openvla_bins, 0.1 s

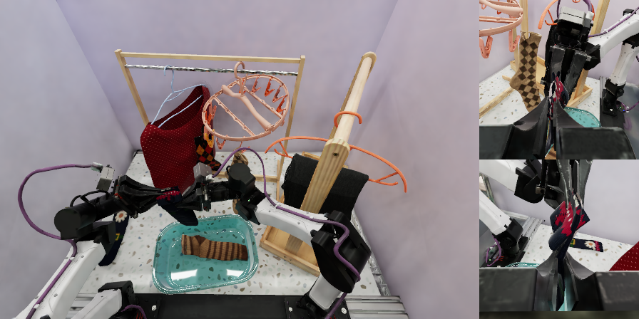R -178 128 617, -97 11 -20, -21 -78 59, 5. L -214 94 584, 92 -38 5, 29 61 -74, 6. Camera 851, -1 -69 -72

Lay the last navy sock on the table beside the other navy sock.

128 128 128 128 128 128 0 128 128 128 127 128 128 0
